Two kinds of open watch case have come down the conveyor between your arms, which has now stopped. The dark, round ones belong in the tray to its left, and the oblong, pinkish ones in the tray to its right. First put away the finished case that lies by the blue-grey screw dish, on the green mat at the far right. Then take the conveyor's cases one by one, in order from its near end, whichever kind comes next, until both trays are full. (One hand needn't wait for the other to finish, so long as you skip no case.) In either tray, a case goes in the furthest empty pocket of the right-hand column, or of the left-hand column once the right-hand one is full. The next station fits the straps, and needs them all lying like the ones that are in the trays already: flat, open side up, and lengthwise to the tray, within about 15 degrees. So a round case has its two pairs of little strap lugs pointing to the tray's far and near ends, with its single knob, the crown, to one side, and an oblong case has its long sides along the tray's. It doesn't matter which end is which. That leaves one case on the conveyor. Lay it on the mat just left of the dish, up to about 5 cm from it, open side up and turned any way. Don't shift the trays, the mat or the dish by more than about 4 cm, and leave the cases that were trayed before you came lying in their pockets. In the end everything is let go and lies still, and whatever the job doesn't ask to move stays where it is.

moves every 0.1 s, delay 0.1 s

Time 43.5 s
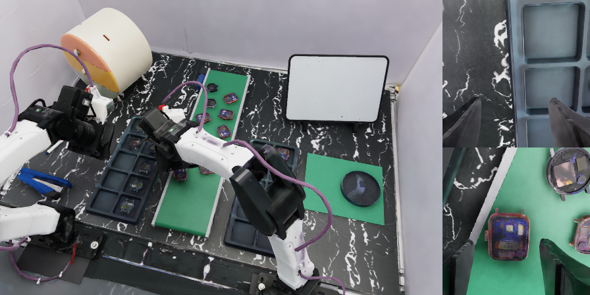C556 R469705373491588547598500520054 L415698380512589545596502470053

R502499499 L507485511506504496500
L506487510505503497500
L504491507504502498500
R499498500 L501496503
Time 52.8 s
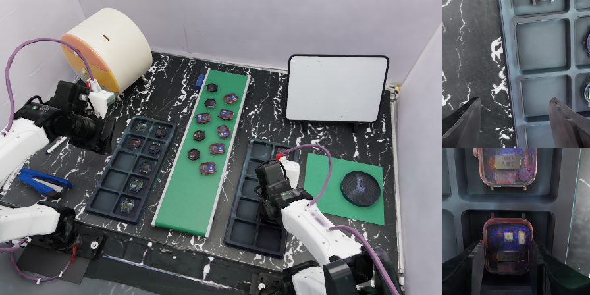C556 R535718344511588547597500477036 L417694382518585549594500466053

R500499501500500500507
hold
hold
hold
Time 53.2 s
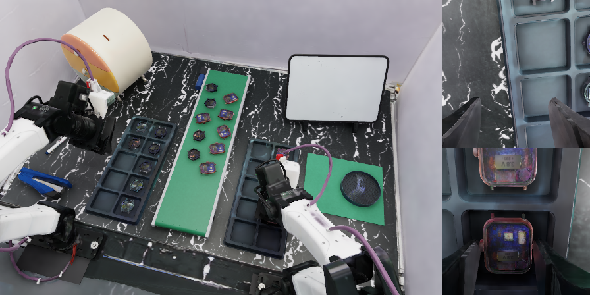C556 R535718344511588547597500477044 L417694382518585549594500466053

hold
R499480504502500500500
R498461507504500501500
R491446511505492501500
R484439513504483501500
R473450514500468499500
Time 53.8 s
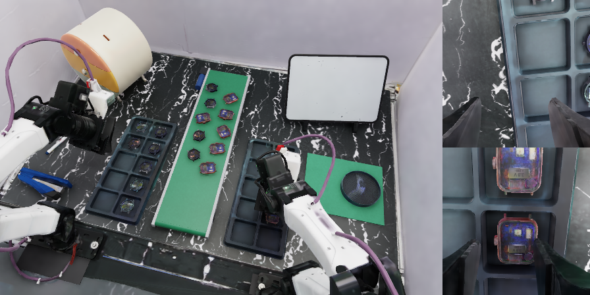C556 R533708348509585552598502479044 L417694382518585549594500466053

R463462514497456497500
R452478520496443495506
R443487524497434495506
R436493529498426496508
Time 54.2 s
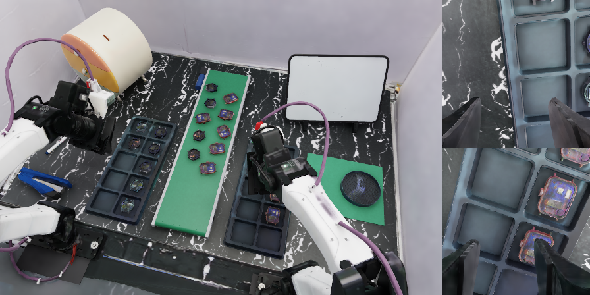C556 R526696354495585553600501508045 L417694382518585549594500466053

R432493533501422498500
R431498534502420500506
R432503530501420501500
R439511522500425501500
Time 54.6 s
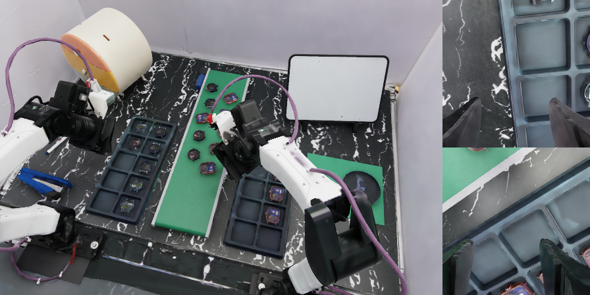C556 R507696367465588533566498575055 L417694382518585549594500466053

R445516515498430502500
R456518505497442502500
R465516499496451503500
R477509491496467503500
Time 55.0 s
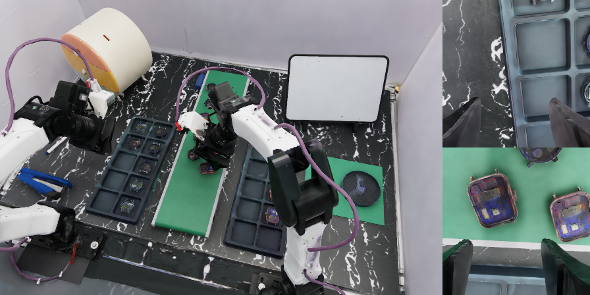C556 R493703378455589507512499599056 L417694382518585549594500466053

R486501487496479503500
R491495485497488503500
R492492487497493504500
R491492489497495504500
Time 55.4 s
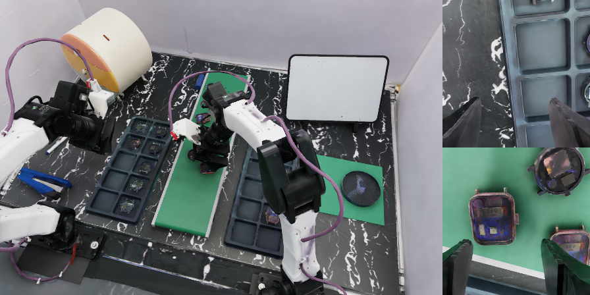C556 R490706377455589497492500600056 L417694382518585549594500466053

R491492489497496504500
R492493491497497503500
R494494494498498502500
R497496497
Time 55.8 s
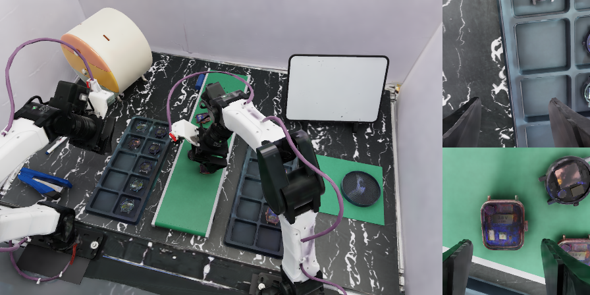C556 R488705375453588493488502599056 L417694382518585549594500466053

R500498499
hold
hold
hold
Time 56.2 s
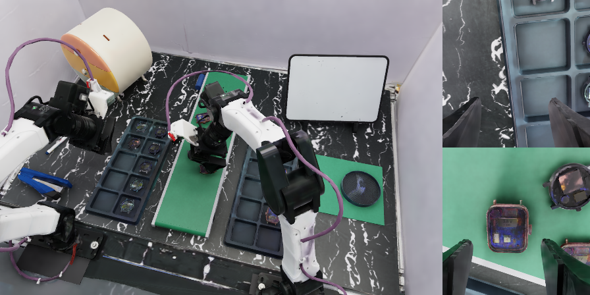C556 R488704375452587491487503599056 L417694382518585549594500466053

R500505500
R499511500
R498516500
R498521499
R498520499
R499518500
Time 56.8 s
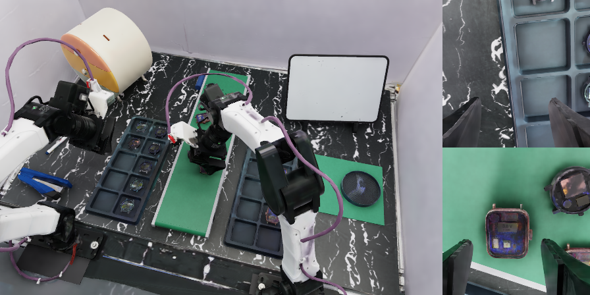C556 R487706374452587492487502599056 L417694382518585549594500466053

R500515501
R501513501
R501512499
R501512499
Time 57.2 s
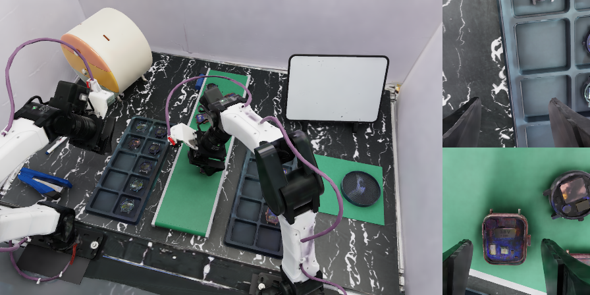C556 R487708375451587493486501599056 L417694382518585549594500466053

R501512498
R502512498
R502511498
R501508499
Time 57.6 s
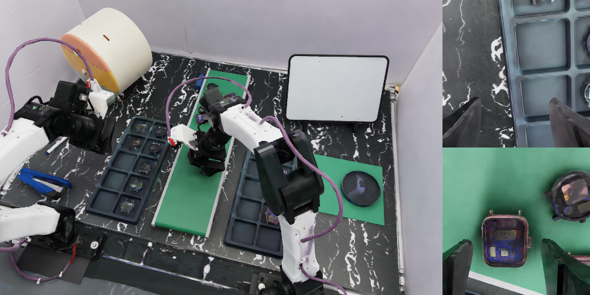C556 R487709375451587493486501599056 L417694382518585549594500466053

R501506500
R501503500
hold
hold
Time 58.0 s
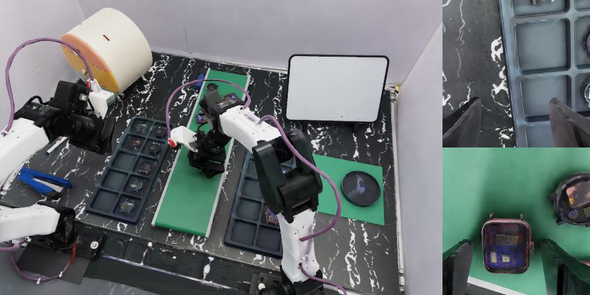C556 R487711374452587492487502599056 L417694382518585549594500466053

hold
R501500501500500500467
R501500501500499500467
R501500500500499500475
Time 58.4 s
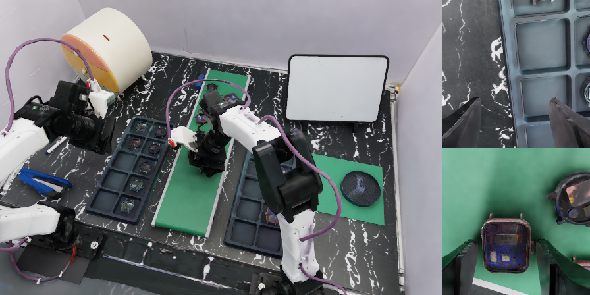C556 R487711374452587492487502599042 L417694382518585549594500466053

R501499501500499500488
R501499501500500500488
R500499501500500500488
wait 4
R499481502502500501490
R498463504504499502490
R504455498505508502490 L512501501500497500500
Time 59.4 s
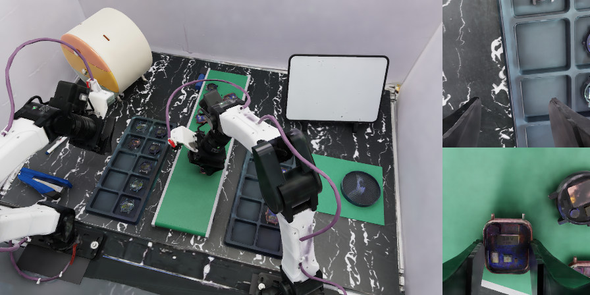C556 R487710374452587491487503599036 L417694382518585549594500466053

R510451490505516502490 L524502502499494500500
R524456474503532502490 L545504505499489500500
R532459465503544503490 L560502510501484499500
R541470459503557503490 L574497518504477498500
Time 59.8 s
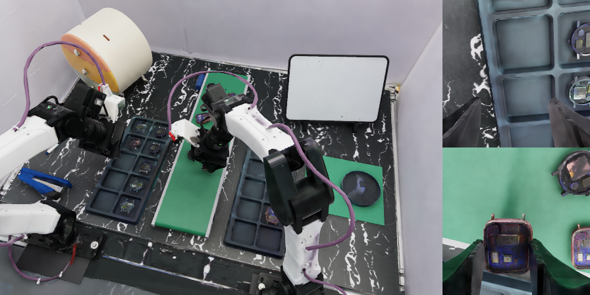C556 R490700369452588499501502600036 L425698380515589544594501467053

R545478460504567504490 L582492524507472497500
R549487460504575504490 L587495526507469497505
R552491460504580505490 L587499524507467496505
R553493460504582505490 L579505519506468497500
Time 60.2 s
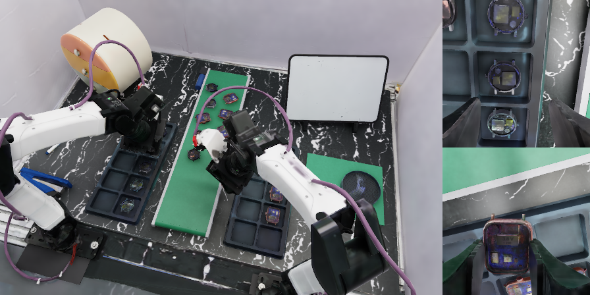C556 R506696352461589525556501583036 L451701384506589545598503482056

R554495458504582505490 L570509515504470498500
R552501458503577504490 L554508511504475499500
R553508457502573503490 L541507509503479500500
R547522464500561501490 L519501505503485501500
